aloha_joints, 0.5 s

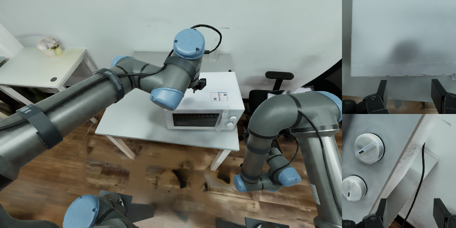R joints -76 -158 -138 101 96 -30, 520 -318 161, 91 32 -25, 40 -80 45, 52. L joints -111 -93 -102 -55 100 -26, 509 37 437, 37 3 -93, 10 -100 0, 50. Camera 68 3 919, 53 15 -83, 16 -98 -8
[-1.938, -1.617, -1.785, -0.965, 1.742, -0.451, 0.57, -1.333, -2.753, -2.401, 1.759, 1.671, -0.524, 0.59]

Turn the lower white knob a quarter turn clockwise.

[-1.938, -1.618, -1.785, -0.965, 1.742, -0.451, 0.57, -1.010, -2.948, -2.289, 1.971, 1.237, -1.063, 0.59]
